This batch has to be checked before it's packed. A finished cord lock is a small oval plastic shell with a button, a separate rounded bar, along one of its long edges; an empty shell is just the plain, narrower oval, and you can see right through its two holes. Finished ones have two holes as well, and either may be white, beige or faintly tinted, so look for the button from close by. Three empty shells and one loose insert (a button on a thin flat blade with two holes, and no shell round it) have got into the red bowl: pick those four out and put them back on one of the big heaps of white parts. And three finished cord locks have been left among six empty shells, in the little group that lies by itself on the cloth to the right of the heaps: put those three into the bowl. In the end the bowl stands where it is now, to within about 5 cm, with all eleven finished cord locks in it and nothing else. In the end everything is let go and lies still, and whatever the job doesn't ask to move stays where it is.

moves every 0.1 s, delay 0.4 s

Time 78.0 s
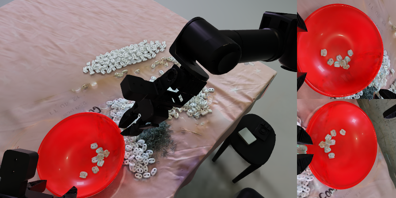C558 R480652313436575483473500596017e593607347 L444650276511587549598500479069e487575181

R488525496
R491522498
R496514498e494496495
R497512498e494495496
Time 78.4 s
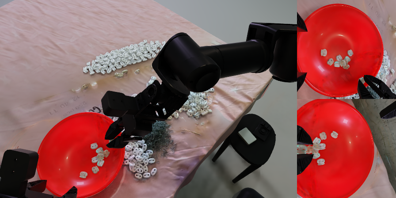C558 R469660306437575483474500596017e584606339 L444650276511587549598500479069e487575181

R495511501
R495512499
R496510499
R498509499
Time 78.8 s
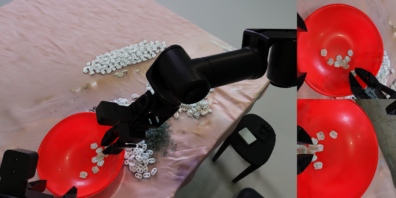C558 R466665305437576482474501596017e581606336 L444650276511587549598500479069e487575181

R498508499e494484501
R498508498e492478503
R497508508504500499500
R499508505503500499500
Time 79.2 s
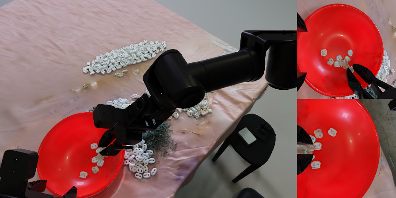C558 R464669305437576483474500597017e579604335 L444650276511587549598500479069e487575181

R499504501502500499514
R500502500501500498509
R499501500501500498506
hold
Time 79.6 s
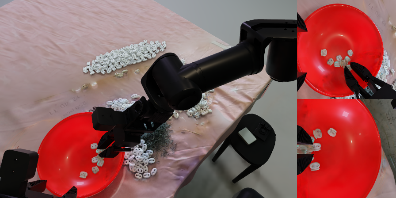C558 R463671305437576483474500597017e578600336 L444650276511587549598500479069e487575181

hold
hold
hold
R508488502500500500500
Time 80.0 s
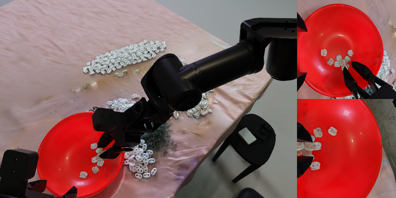C558 R463671305437576483474500597025e578599336 L444650276511587549598500479069e487575181

R515476504
R517468506
R518468504
R520471506
R522473509
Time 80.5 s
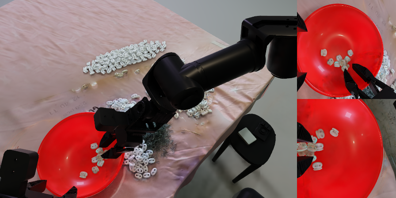C558 R466669305437576484474499597025e579598338 L444650276511587549598500479069e487575181

R524481514
R526487518500500502500
R528494521499500502500e533509521
R528498520499499502500e534511518
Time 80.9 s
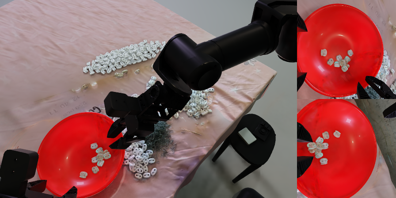C558 R475656309437576483474500597025e588594348 L444650276511587549598500479069e487575181

R528501520499499502500
R527501520
R527502521499501501533
R527502521499502501533
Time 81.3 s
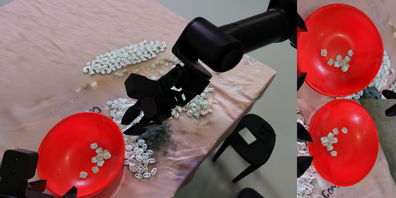C558 R485653318435574483474499597025e599595356 L444650276511587549598500479069e487575181

R527503522499503500524
R527503522500504498508
R527503521500505497500e526505505
R527504522500505497500e526506503
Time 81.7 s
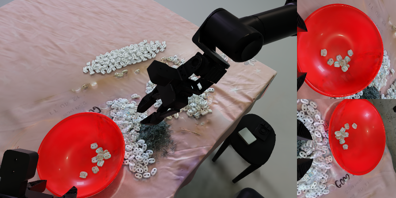C558 R497653327434573483475499597050e612596362 L444650276511587549598500479069e487575181

R527505522499505498500
R527504523499505498500
R527504522500504497500
R527504522500504497500
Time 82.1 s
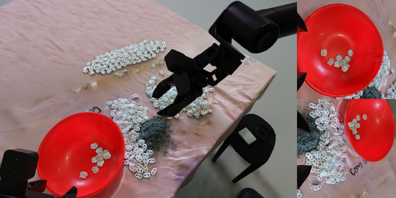C558 R506654335435575487481500598057e622596364 L444650276511587549598500479069e487575181

R527505522500505497500
R527505522500505497500
R528505522499505497500e525501498
R528504522499505498500e525502497
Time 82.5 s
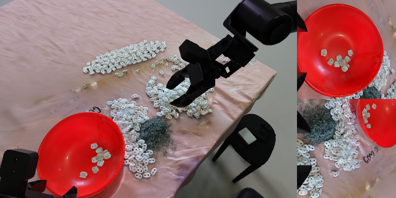C558 R518656346437577492488501599057e634595366 L444650276511587549598500479069e487575181

R527505523500505498500
R527505523500505497500
R527505523500505497500
R528505522500505497500
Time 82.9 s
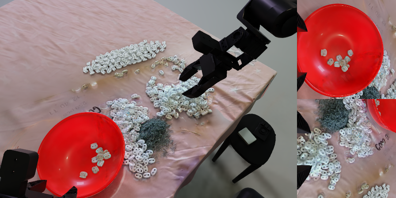C558 R528658354439579496495502600057e643594366 L444650276511587549598500479069e487575181

R528506522500505497500
R527507522500505497500
R526509523500505496500
R526512523499506495500
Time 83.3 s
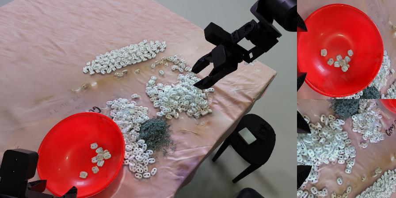C558 R541660365443582501504502600057e653592365 L444650276511587549598500479069e487575181

R527515523499507494500
R527517521499508493500
R524518519499507493500
R520516516499506494500e501507498
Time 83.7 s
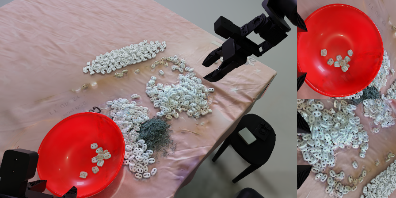C558 R551663375447585505511502599057e659590363 L444650276511587549598500479069e487575181

R517513513500505495500e501507498
R508507507500502498500
R507506506499502498500
R508506507499503497500
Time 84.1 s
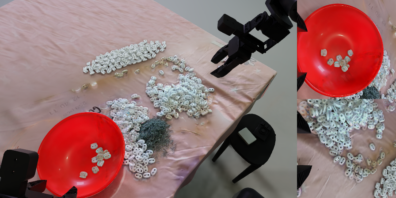C558 R560669382455589509521501598057e661590363 L444650276511587549598500479069e487575181

R508507506500502497500
R506505504500501498500
R507505504500502498500
R506505503
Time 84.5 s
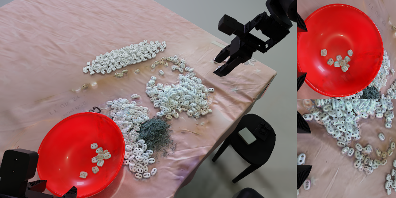C558 R563672386459591510525501597057e661591363 L444650276511587549598500479069e487575181

R506506503499501498500
R507506504
R506504503500501498500
R504502501
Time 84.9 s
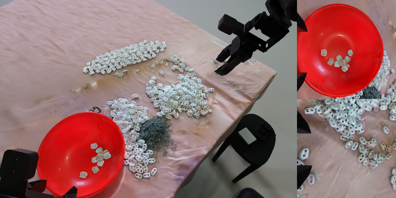C558 R565673387461591511527500596057e660592363 L444650276511587549598500479069e487575181

R502502500
hold
hold
R499503500499500498474
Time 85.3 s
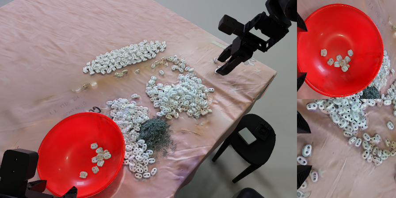C558 R567675389463592511528500596057e660592363 L444650276511587549598500479069e487575181

R497506501499500496474
R494505502499500496480
R495505503499500496492
R497503502
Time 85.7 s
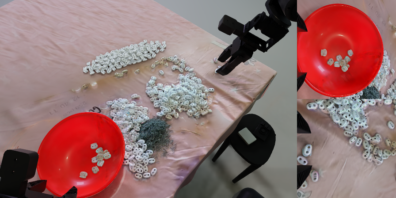C558 R567675389463592511528500596054e659592363 L444650276511587549598500479069e487575181

R499503502
R500505501
R500506500
R501506499
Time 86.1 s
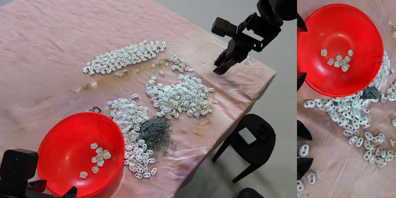C558 R565677389469594509528500596031e654594364 L444650276511587549598500479069e487575181

R501505500
R500505500
R500504500
R500502499
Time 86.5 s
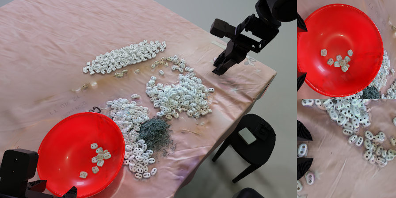C558 R565679389469594510528500596031e653595364 L444650276511587549598500479069e487575181

hold
hold
R500501499499500500484
R500501499499500500484
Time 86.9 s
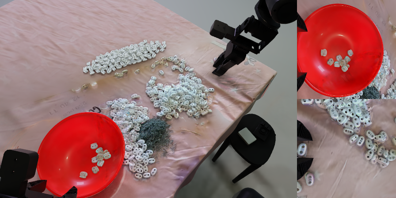C558 R565680389469595510528500596031e653595364 L444650276511587549598500479069e487575181

R500501500500501500488
R501500501500500500494
R501500500500500500494
R501500500500500500494
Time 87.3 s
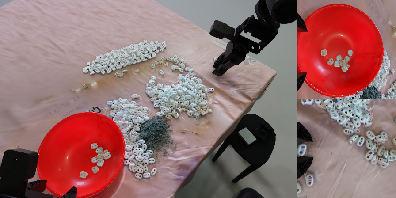C558 R565680389469595509528500596024e653595364 L444650276511587549598500479069e487575181

R500498500500500500504
R500496500
R496496500
R491496501
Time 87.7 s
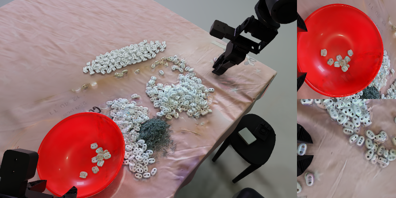C558 R565680389469594509529500596021e653595364 L444650276511587549598500479069e487575181

R488498502
R489499503
R494502503
R498504501
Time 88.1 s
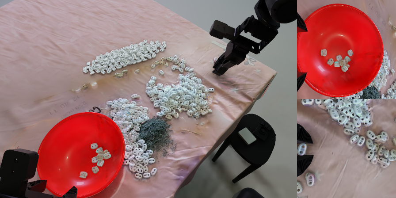C558 R565680389469595509529500596021e653595364 L444650276511587549598500479069e487575181

R499503501
R499503500
R499501500500500500514
R500501500500500500507
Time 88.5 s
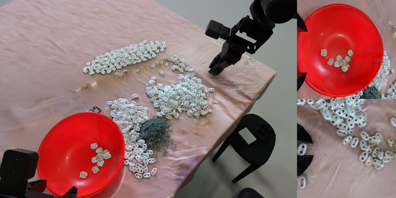C558 R561681390469595509529500596021e650596364 L444650276511587549598500479069e487575181

hold
hold
hold
hold
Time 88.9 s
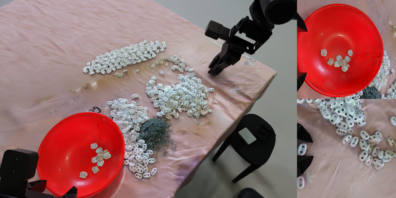C558 R561681390469594509529500596026e650596364 L444650276511587549598500479069e487575181

R502492500500498501530
R504483499500495502530
R504483501501490504522
R503489501501485506508
R506494500500484506500
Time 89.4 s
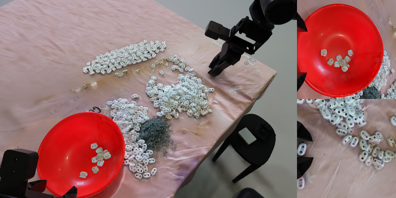C558 R562681389468594508528501596035e651595364 L444650276511587549598500479069e487575181

R507494499500484506500
R506494500501486505500
R505495499501488505500
R503496499500490504500
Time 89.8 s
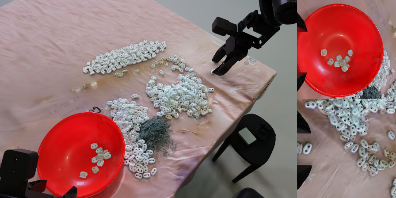C558 R564676390460592501509502600057e657592363 L444650276511587549598500479069e487575181

R505497500500490504500
R505497501500489504500
R507498502500491503500
R503499501500496502500
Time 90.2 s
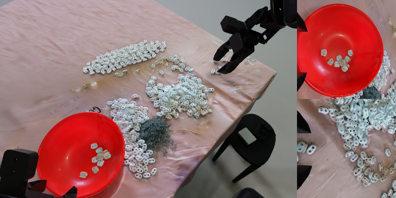C558 R566675389455589495491501600057e663590362 L444650276511587549598500479069e487575181

R502500501
hold
hold
hold
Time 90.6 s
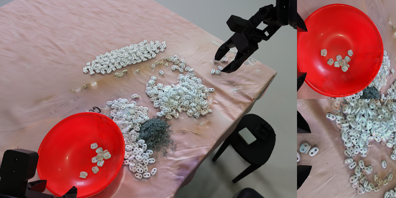C558 R567674389452587488477501597057e666589361 L444650276511587549598500479069e487575181

hold
R498501500500508500471
R497504499500516500471
R498505497500518500478
R498505498500518500492
R498505498500517500500
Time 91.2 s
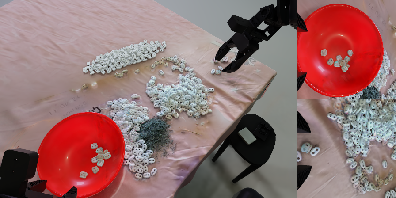C558 R567674389451586491483501598051e667589361 L444650276511587549598500479069e487575181

R497505497500517500500
R498506497500510500500
R499508498
R499507500
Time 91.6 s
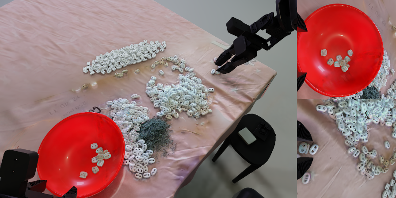C558 R566677389450586505510501599029e667589360 L444650276511587549598500479069e487575181

R500507501
R500504500
R500502499
R500502497
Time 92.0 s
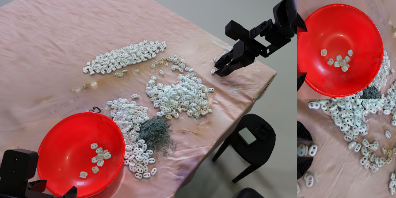C558 R566679388450586509519501598029e667591360 L444650276511587549598500479069e487575181

R500502496
R500503494
R500504494
R500503495
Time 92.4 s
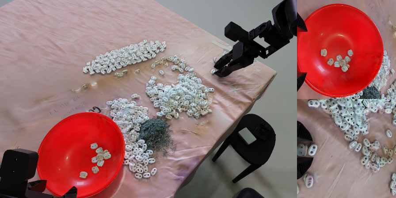C558 R566680388450586510519500598029e667591360 L444650276511587549598500479069e487575181

R501503497
R501503498500500499486
R501502498500500499486
R501502497499499499490
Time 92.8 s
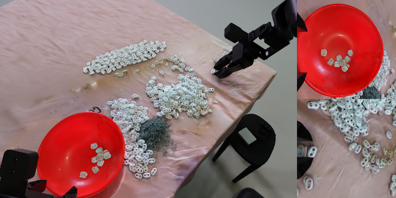C558 R565680387450586510519500598029e667591360 L444650276511587549598500479069e487575181

R501502498499499499494
R501502499500500499494
R501502499500500499494
R501497499500500500504
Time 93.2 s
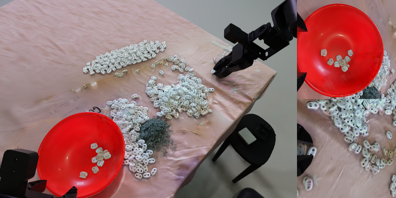C558 R565681387450586510519500598021e666591360 L444650276511587549598500479069e487575181

R501492499
R501480500
R498468504
R495475506
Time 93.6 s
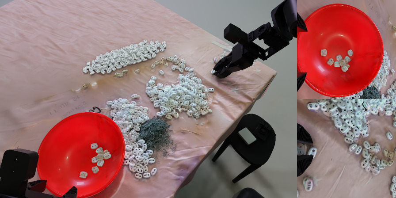C558 R565681387450586509519500598021e666591360 L444650276511587549598500479069e487575181

R495488505
R498496502
R497495503
R497495503
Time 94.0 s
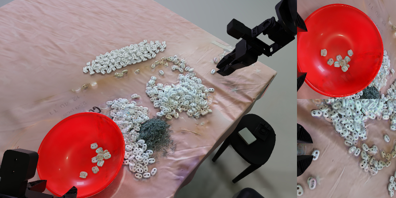C558 R567674386451587508519501598021e668589360 L444650276511587549598500479069e487575181

R498496503
R499499501
hold
hold
R490492492500497503500
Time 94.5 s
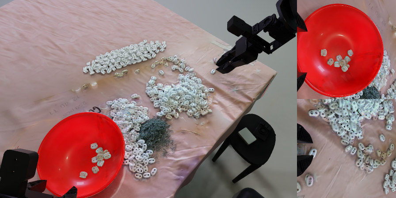C558 R566673386451586509519500598021e668588360 L444650276511587549598500479069e487575181

R480485483500495505500
R475482480500494506500
R475482479500493507500
R475483478500493507500
R475485478500494506500
R473487477500494505500
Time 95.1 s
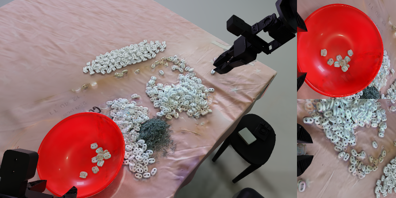C558 R561669382447584507515501599021e667588360 L444650276511587549598500479069e487575181

R473488477500494505500
R473490476500495504500
R474492477501496503500
R473494476500495502500
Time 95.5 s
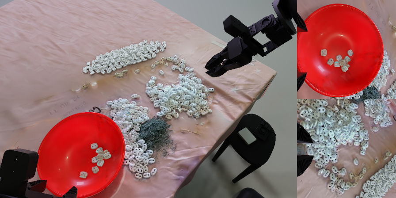C558 R549662373438579501505502600021e664590362 L444650276511587549598500479069e487575181

R473495476500495502500e478516503
R473496478500496502500e478517502
R474498477499496502500
R474498477499496502500
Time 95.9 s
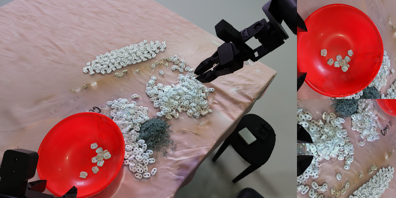C558 R538658363435576497497502600021e657593363 L444650276511587549598500479069e487575181

R474497477500496502500
R474497477500496502500
R474498477500496502500
R474498478500496502500
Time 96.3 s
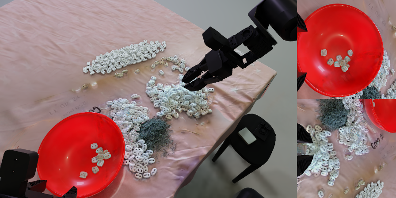C558 R527656354432573493491502600021e648598364 L444650276511587549598500479069e487575181

R474499477500496501500
R474499478500496501500e473514494
R474498478500496502500e473514493
R474498477499496502500
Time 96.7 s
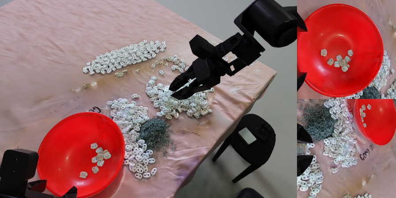C558 R517655345430571489486502599021e639601364 L444650276511587549598500479069e487575181

R474498477500496502500
R474499477500496502500
R474499478500496502500
R474500478
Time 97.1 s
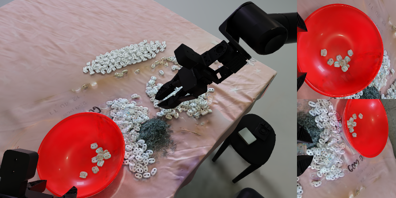C558 R506653336429569485480501598021e627606362 L444650276511587549598500479069e487575181

R474500477501499499500
R474501477501499497500e465507483
R473500477e465506481
R473500478499500498500
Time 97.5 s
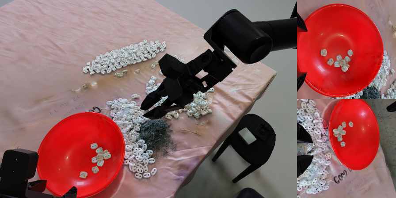C558 R493652326428566481475500597021e614608358 L444650276511587549598500479069e487575181

R474503479
R473506480501500498500
R474511481501500497500
R475517485
